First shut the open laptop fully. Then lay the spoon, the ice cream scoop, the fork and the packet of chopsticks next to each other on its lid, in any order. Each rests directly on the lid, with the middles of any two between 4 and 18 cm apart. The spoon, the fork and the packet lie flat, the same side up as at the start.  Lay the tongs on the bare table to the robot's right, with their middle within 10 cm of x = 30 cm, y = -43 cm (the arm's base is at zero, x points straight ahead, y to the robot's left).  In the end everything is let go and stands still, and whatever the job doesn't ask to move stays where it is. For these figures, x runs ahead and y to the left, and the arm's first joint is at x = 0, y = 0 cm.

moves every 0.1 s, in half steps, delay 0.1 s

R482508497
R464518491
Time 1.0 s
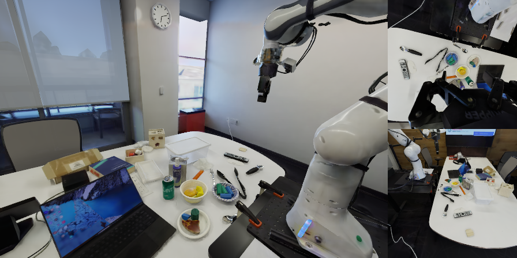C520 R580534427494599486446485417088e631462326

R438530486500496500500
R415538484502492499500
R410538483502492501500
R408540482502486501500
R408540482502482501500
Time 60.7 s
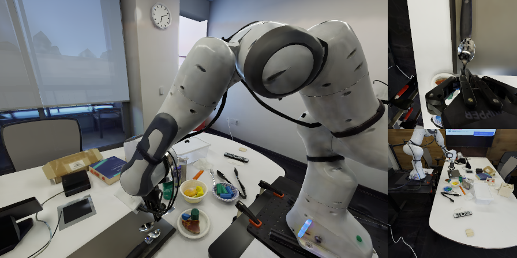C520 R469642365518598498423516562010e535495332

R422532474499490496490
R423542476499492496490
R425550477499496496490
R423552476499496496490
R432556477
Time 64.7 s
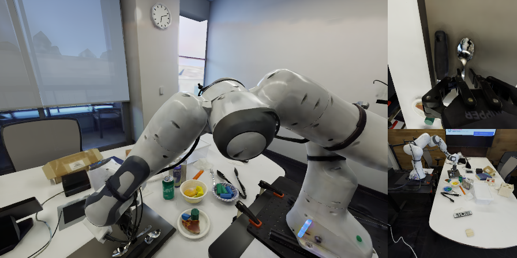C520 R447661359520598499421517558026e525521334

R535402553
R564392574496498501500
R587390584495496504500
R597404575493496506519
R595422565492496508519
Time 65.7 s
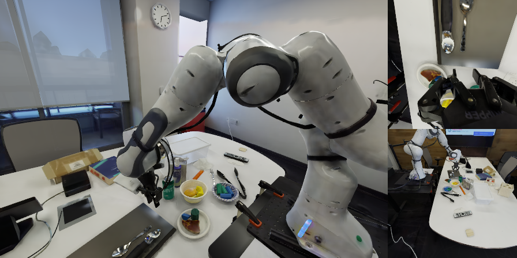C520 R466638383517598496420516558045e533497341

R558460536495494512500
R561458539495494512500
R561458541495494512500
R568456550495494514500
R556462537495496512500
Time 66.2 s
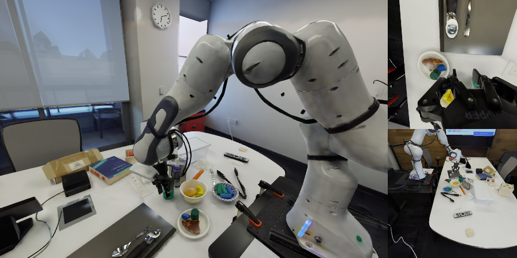C520 R476633393513599494419514556045e538489346

R557464540495496514500
R558464544495494514500
R564464553497494513500
R552468539497494511500
R553470543497494513500
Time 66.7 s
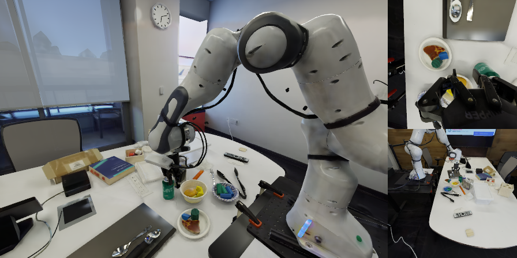C520 R486630404509599491418513555045e543483352

R553472548497494513500
R560474558497494513500
R548476545499494513500
R547478551497494513500
R546480556497494513500
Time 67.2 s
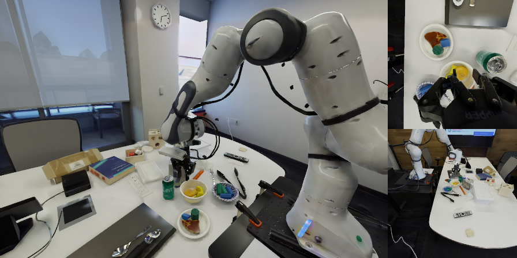C520 R495627414505599489417510554045e547480358

R551482565497494513500
R540484549499494511500
R538488554499494511500
R536492556499494513500
R536496565497494513500
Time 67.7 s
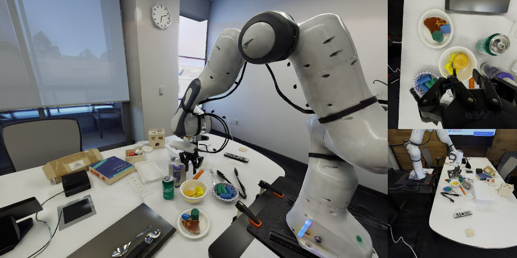C520 R504627426501599487416508553045e550479365

R527496553499494511500
R523500560499494511500
R520506565497494511500
R521514575497494511500
R517516562496494507500
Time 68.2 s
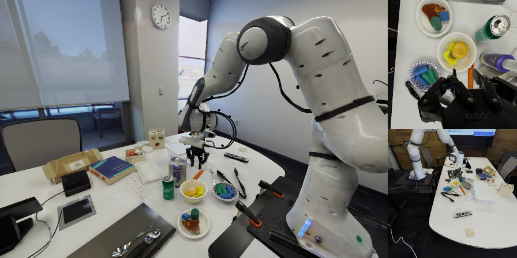C520 R511627438495599486415504552045e552480373

R517524568496494507500
R511528572496494507500
R512534582496492507500
R508530566498494507500
R507536569497494505500
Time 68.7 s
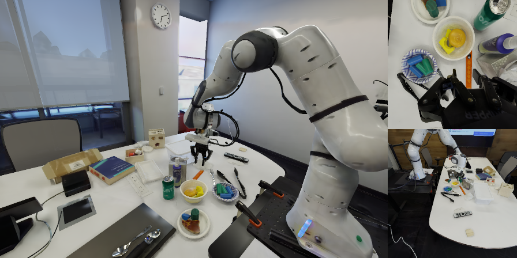C520 R516630451492598483414502551045e552486381

R506540573497494505500
R506544581497494505500
R504538565499496504500
R502546568
R500550566
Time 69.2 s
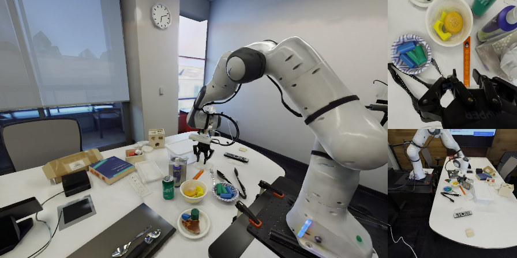C520 R519636463490598482414501551045e552494390

R497550565
R495542551
R495542543
R493540533
R491536529
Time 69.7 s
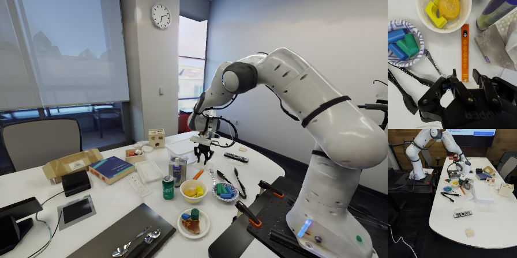C520 R519643472490598482414501551045e551502396

R493534527
R494528524
R493526519
R494524514
R492524510
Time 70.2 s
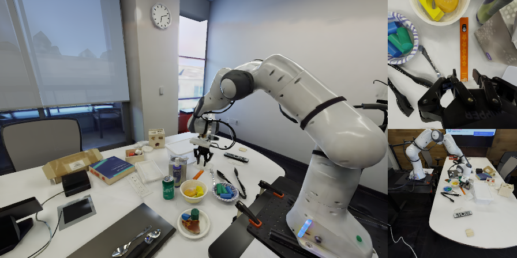C520 R519647474490598482414501551045e550507399

R494526508
R494522508
R496516507
R496510509
R496506509
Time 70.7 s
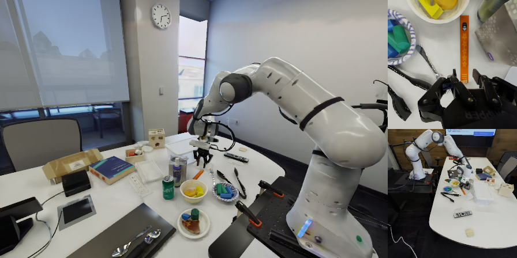C520 R519650474491598482414501551045e550509400

R496504507
R496504507
R498504507
R497504505
R499502502
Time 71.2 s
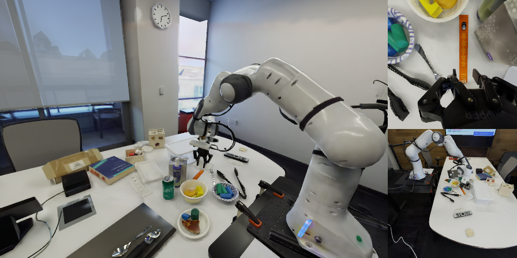C520 R518651475490598482413500549045e550510400

hold
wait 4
R496516499
R489534497499498498500
R489536497
R487546497
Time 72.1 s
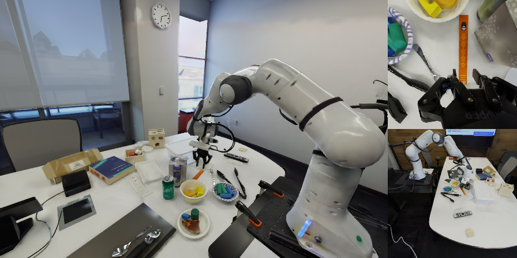C520 R517653474490598481413500548045e550512401

R489546499
R490544501
R491536505
R493532506
R495528505
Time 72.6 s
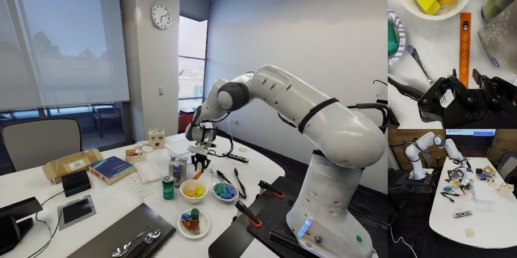C520 R516661473491598480412501547045e549517402

R495528505
R497526503
R497524503
R497524503
R497518505
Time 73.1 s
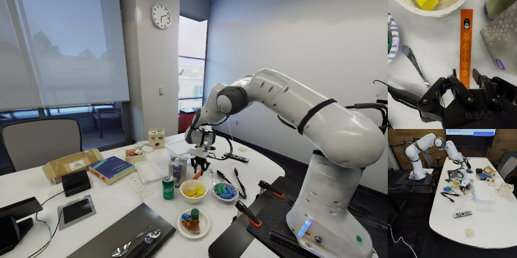C520 R515665472490598480412501548045e548521402

R497514505
R498510507
R497510505
R497510505
R497510505
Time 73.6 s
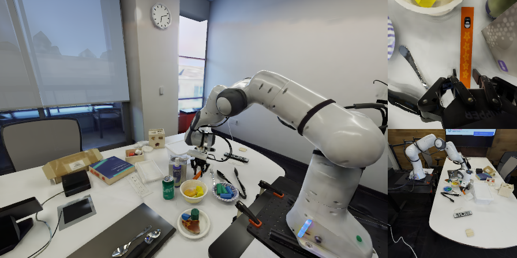C520 R515667472490598480412501548045e548522403

R499512504
R499512504
R499514504
R499516502
R499516502
R501518502
R501518502504500499460
R501520502504500499460
R502520499502500499460
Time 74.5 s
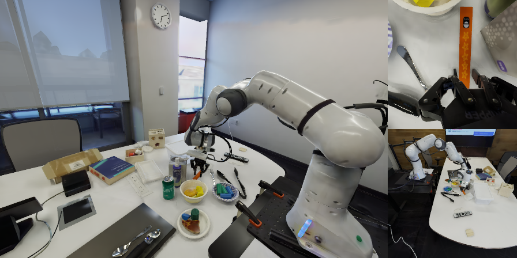C520 R514667473490598481412500548032e548522403

R508522498501500498469
R507516496501500498473
R507516496501500498473
R507516496501500498473
R507516496
R507516496
R507516496
R507516496
R507516496
R507516496
R507516496
R507514496
R500500500500500500490
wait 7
R505486511
R510472520
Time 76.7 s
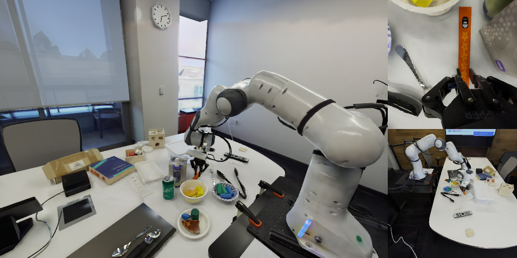C520 R514666473490598481412500548027e548522403

R521438538
R530408550
R540372541
R545346527
R540338479495498497490
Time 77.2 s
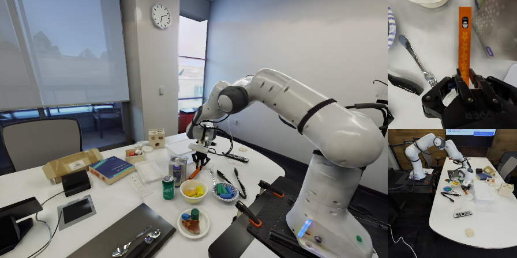C520 R516656482488598483413498549027e550518403

R537342430495498497490
R529386417495498495490
R521416395494496493490
R516438386494496493490
R513446382496498493490
